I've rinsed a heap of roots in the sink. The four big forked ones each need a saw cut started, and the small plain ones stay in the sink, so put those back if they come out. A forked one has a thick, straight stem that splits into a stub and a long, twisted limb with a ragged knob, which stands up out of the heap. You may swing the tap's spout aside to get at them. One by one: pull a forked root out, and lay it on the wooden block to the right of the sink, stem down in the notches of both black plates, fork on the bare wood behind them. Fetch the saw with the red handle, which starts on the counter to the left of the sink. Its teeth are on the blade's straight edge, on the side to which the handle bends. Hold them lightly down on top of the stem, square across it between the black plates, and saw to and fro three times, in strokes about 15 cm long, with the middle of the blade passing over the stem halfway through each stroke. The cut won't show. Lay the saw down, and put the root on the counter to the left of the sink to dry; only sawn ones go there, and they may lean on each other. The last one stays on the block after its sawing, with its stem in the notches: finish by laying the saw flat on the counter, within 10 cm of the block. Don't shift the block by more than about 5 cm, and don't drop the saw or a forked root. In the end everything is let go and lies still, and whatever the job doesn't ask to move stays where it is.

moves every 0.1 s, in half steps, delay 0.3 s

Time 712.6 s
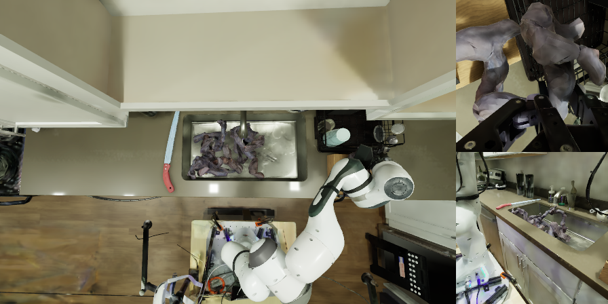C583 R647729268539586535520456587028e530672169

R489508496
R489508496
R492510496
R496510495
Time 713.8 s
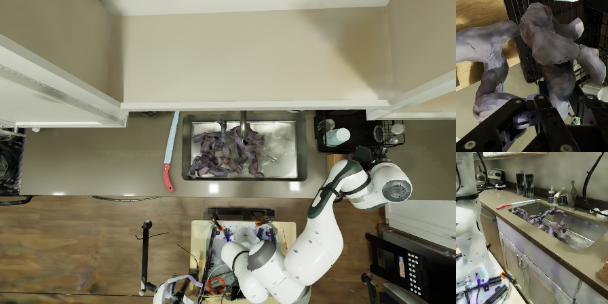C583 R646730268538585537519454587032e529671168

R501490504499498498517
R501490504499500498508
R503494503
R504496502
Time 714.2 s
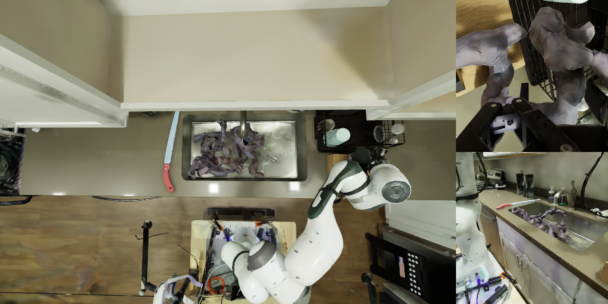C583 R645731267537586536520455587067e529671168

R506498501
R506498501
R506498501
R506500501
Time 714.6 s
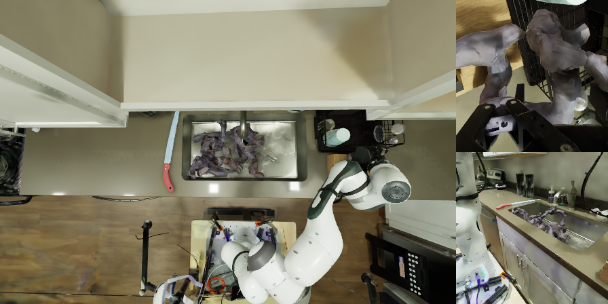C583 R645730267537585537519454587071e529671167

R506502501
R487460485
R468420467
R440412458497498500490
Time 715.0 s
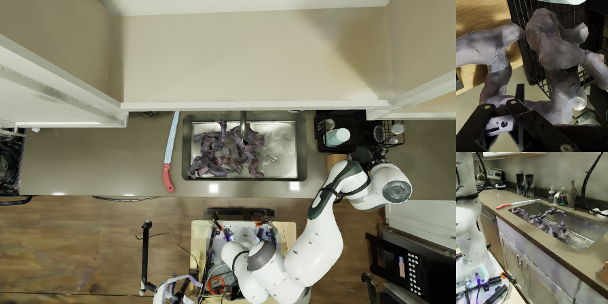C583 R645730267537586536519455587071e529671167

R415422459496494501490
R401446464494490502492
R392486475491488502500
R388516480488486502500
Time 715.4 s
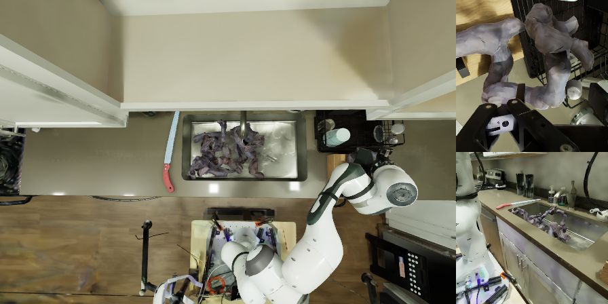C583 R643721263538586534518457588065e527669164

R385534483488484502500
R384540484488482502500
R382540482487482500500
R381538481487482500500
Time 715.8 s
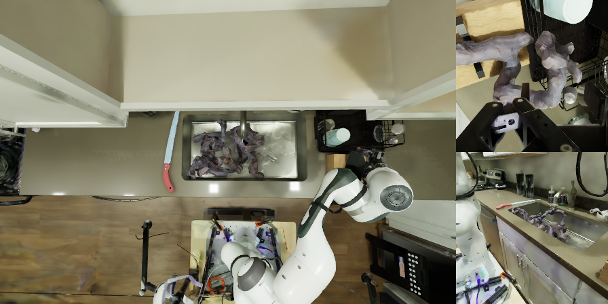C583 R630715260536588531512462592061e521666156

R380536479486482501500
R380536479486482501500
R383536480487482500500
R384536478488482502500
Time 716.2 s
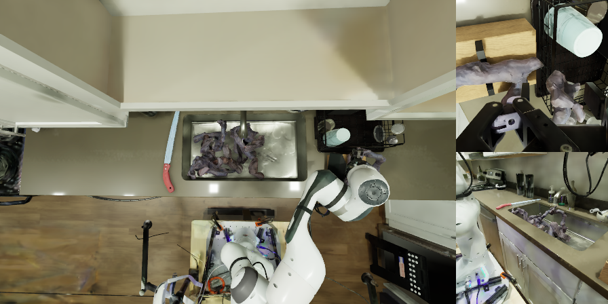C583 R616720260534590527503470595061e516665150

R384536478488482502500
R387536479487482503500
R387536479487482503500
R387536482487482503500
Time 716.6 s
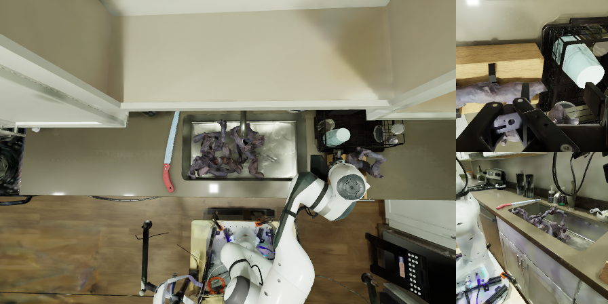C583 R601723259532592522494478597061e512664145

R388536480488480502500
R388538480488480502500
R388538480488480502500
R390538479487480503500
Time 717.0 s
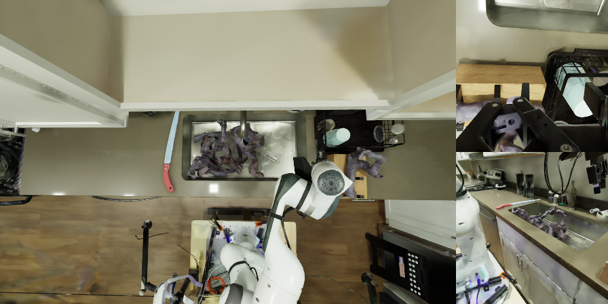C583 R586727257529594518486486598061e509664140

R390536479487480503500
R393536479487480503500
R393536479487478503500
R393536479487478503500
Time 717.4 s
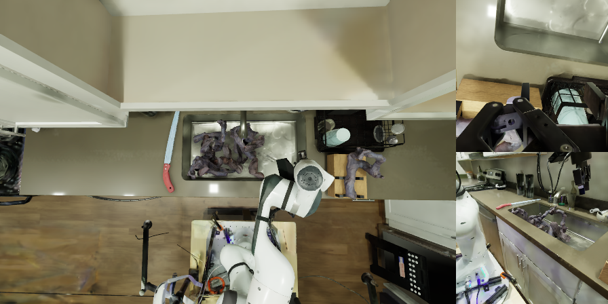C583 R571731256527595513477493597061e506665137

R393536479488478504500
R393536479488478504500
R393538479488478507500
R391538481488478507500
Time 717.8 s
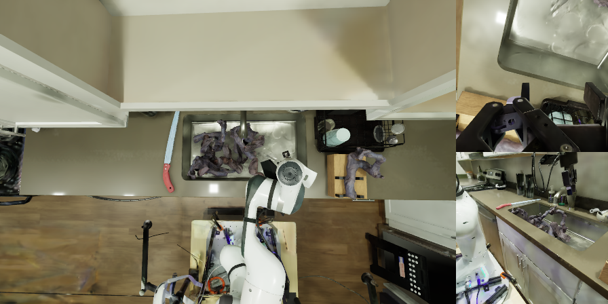C583 R556735255525596508468501595061e505665134

R388538480488478510500
R387538482489478512500
R387538482489476512500
R390538482489476512500
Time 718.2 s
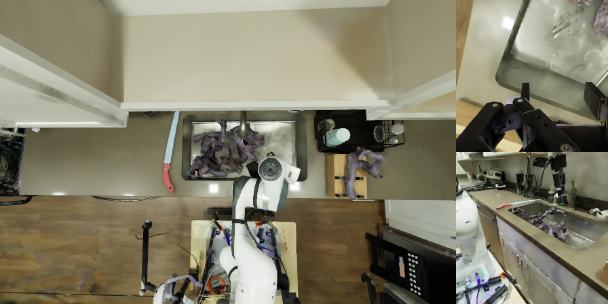C583 R543738253525597503459508591061e504665133

R391540481487476513500
R391540481487476513500
R391540483486476514500
R391540483486476514500
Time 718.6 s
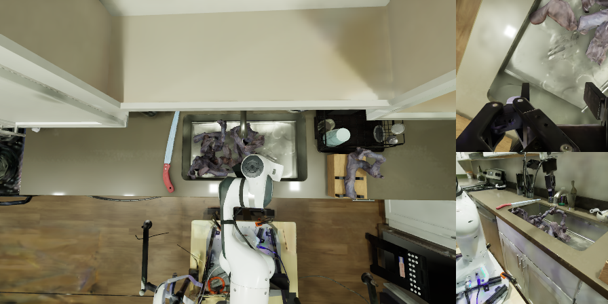C583 R528742252523597499450512586061e504665133

R391542486485476513500
R392540488485476513500
R392538488486476514500
R390536489484476515500
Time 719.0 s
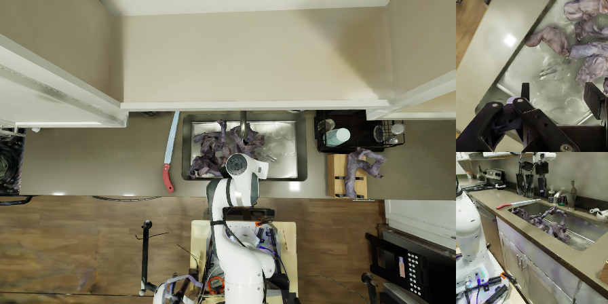C583 R513746250520598495442516580061e503665134

R392532491484476515500
R391530493484476515500
R391530493484476515500
R391532493484476515500
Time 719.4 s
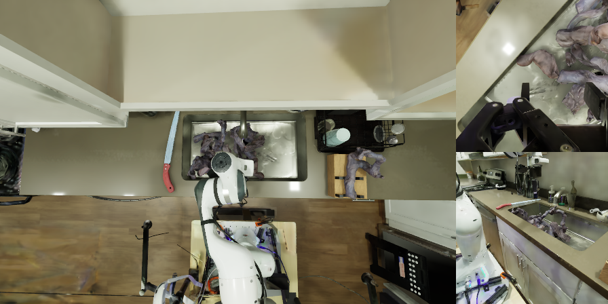C583 R499750248518598491433519572061e503665137

R390532492484476515500
R390532492485476517500
R390530492485478517500
R390530492485478517500
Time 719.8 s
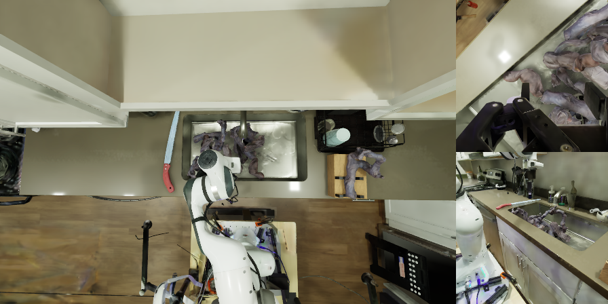C583 R485754247515598486425520563061e502664142

R390528492484478515500
R390530492483478517500
R389530490483478517500
R389530490484478518500
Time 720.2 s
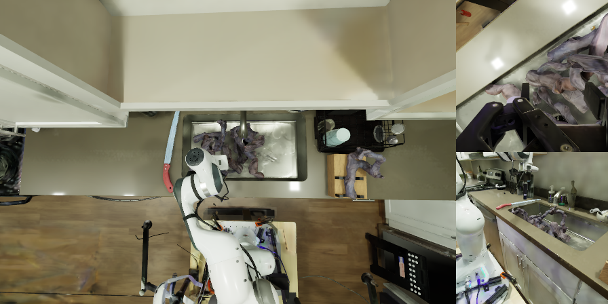C583 R470758246512598482418520554061e501665148

R389530490484478518500
R389528490484478518500
R389528490485478517500
R389528490485478517500
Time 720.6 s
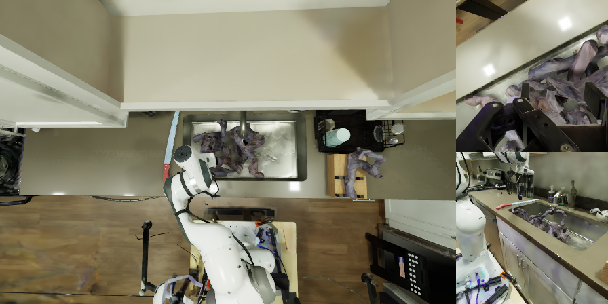C583 R456762245509597477412519545061e500666156

R389528490484478518500
R386530490484478518500
R389530490484478518500
R387530489484478518500
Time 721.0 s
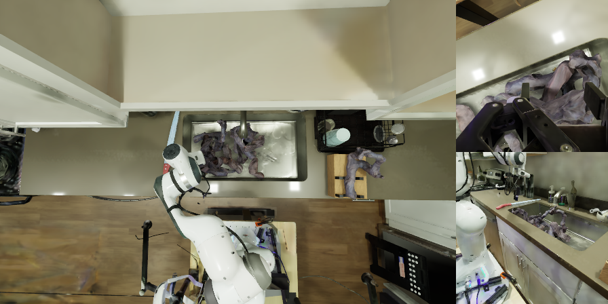C583 R441766244506596473407516535061e497667163

R387530489484480518500
R387528489484480518500
R386528490484480518500
R386528487484480518500
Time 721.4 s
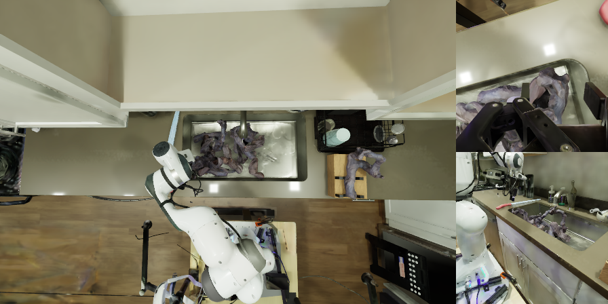C583 R427770243504595469404512524061e494671172

R392526488485480517500
R413520488487484516500
R426518498489488512500
R438514507492492509500
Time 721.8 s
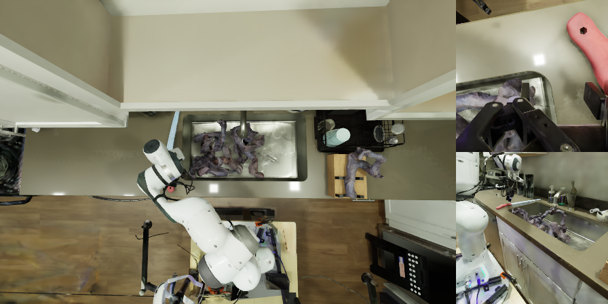C583 R413773242501593464401506515061e490675181

R444512510494494508500
R449512511494494505500
R457512507495494504500
R461512506497494503500
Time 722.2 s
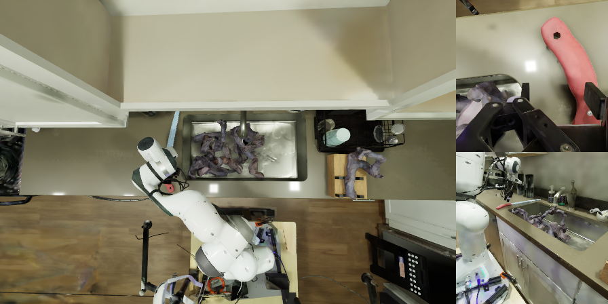C583 R404776243498592461401502510061e486680187

R465512505
R470512504
R471512503
R471512503
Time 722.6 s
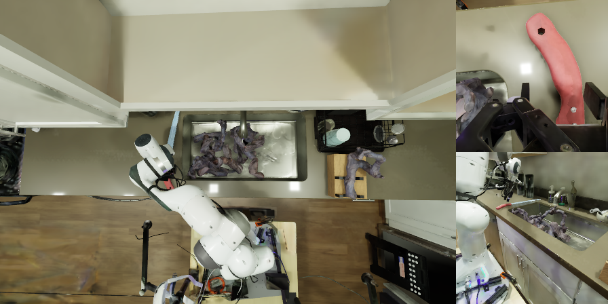C583 R399776245497591460400500509061e484684191

R476510499
R482508497
R485508494
R488506495
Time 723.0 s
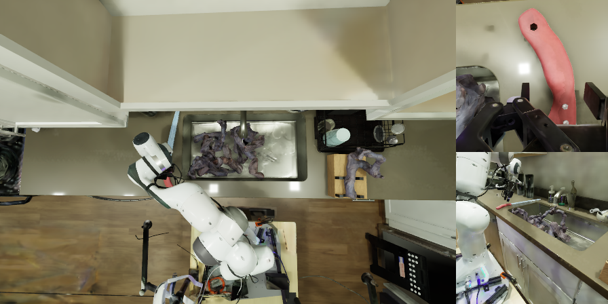C583 R397777246497591459400500508061e483686193

R489506493
R488506492
R491508492
R495506497
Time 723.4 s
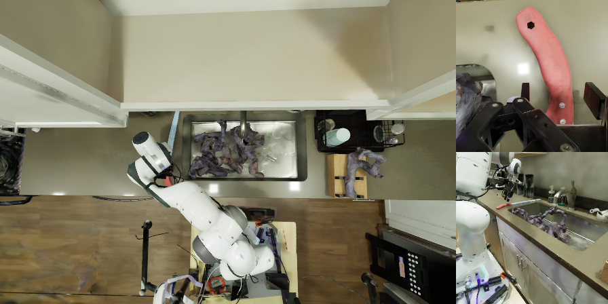C583 R396777247496591459400499507061e482687194

hold
hold
hold
hold
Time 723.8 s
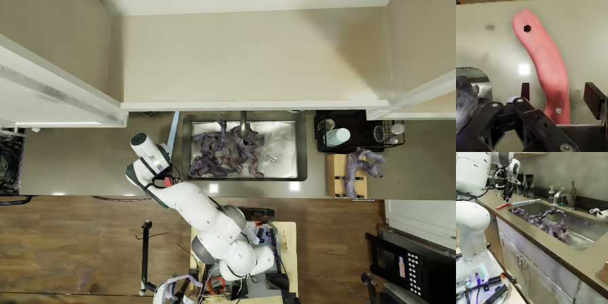C583 R394778245498591459400500507061e481687194

hold
hold
hold
R498518494
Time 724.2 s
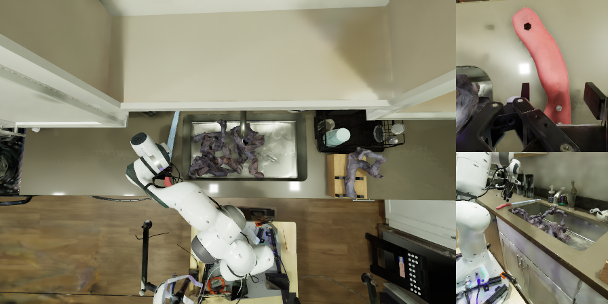C583 R395778246498591459400501507061e481687194

R496532493
R494542489
R494542492
R496540495
R499534498
R500530500
R502528499
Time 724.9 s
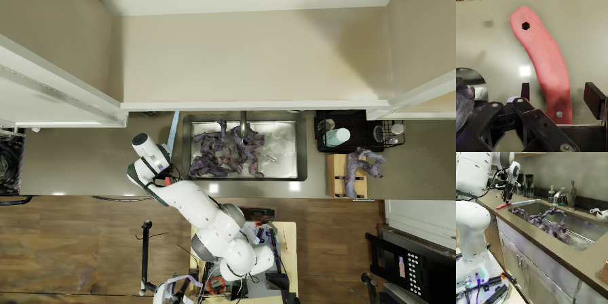C583 R394782245498591458400501507061e480689195

R502528499
R502528499
R502526499
R502520499
